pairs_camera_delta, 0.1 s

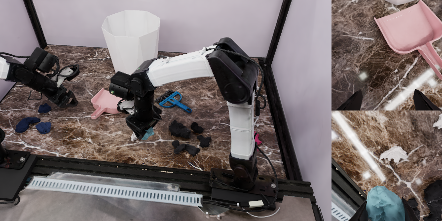R -72 72 917, -6 66 75, 62 -56 54, 44. L -364 -43 1044, 39 34 85, 72 46 -52, 71. Camera 767, 0 -72 -69

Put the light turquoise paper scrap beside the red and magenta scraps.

R: position x=+32 y=-18 z=-2 rotation rx=+0.6 ry=-3.5 rz=+1.4 grip=-7 | L: position x=+24 y=-11 z=+1 rotation rx=+1.5 ry=-2.9 rz=-3.4 grip=-1
